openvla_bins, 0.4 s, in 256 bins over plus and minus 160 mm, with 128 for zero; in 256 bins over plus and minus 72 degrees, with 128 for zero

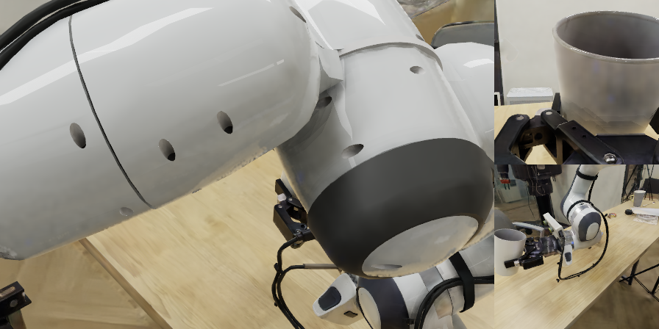R 79 17 1052, -42 -62 66, 91 -26 33, 76. Camera 815, 0 -80 -60

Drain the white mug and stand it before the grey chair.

164 140 137 118 144 135 110
